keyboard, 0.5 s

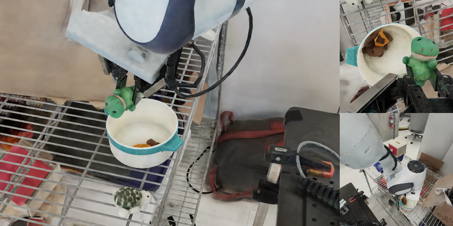R -70 485 560, -21 97 9, -85 -22 47, 29. Camera 594, 0 69 73, 100 0 0

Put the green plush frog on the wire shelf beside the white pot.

> x29
